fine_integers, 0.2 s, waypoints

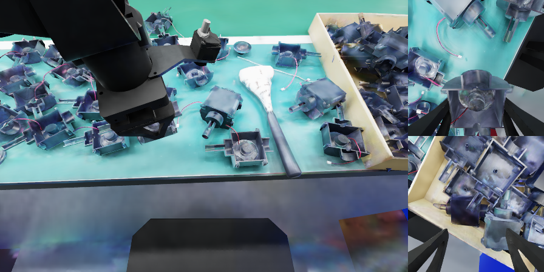R 369 -389 101, 18 10 -98, 52 -85 1, 75. L 381 103 95, 5 -7 -100, -94 -35 -3, 58. Base. Camera 219 27 316, 51 -1 -86, 0 -100 0
36861,-38895,10064,-29597,-8372,-3142,7522,38097,10270,9474,25571,-17718,1335,5766,0,0,0

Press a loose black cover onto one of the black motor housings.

37003,-40376,10064,-29741,-7586,-3282,7608,37671,10050,9458,25649,-17614,1349,1685,2,0,4
